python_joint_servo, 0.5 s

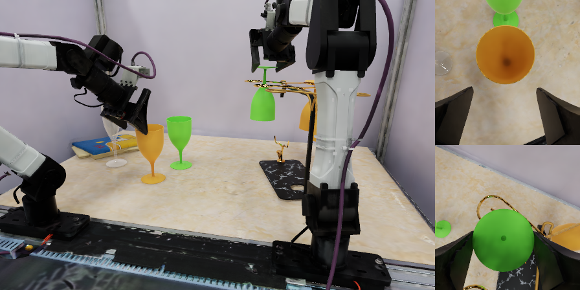R joints 16 100 106 -31 -9 -6, 485 -145 333, 81 40 -43, 45 -89 0, 76. L joints -25 52 46 -35 -1 1, 248 195 185, 69 -31 -65, -41 -91 0, 87. Camera -473 -203 403, 92 20 -33, 22 -98 0
right.servo_j([0.285, 1.751, 1.848, -0.545, -0.157, -0.096])
right.gripper.move(0.076)
left.servo_j([-0.428, 0.912, 0.807, -0.603, -0.013, 0.009])
left.gripper.move(0.087)

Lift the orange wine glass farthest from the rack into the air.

right.servo_j([0.280, 1.963, 2.115, -0.618, -0.167, -0.104])
right.gripper.move(0.065)
left.servo_j([-0.426, 0.914, 0.789, -0.566, -0.010, 0.008])
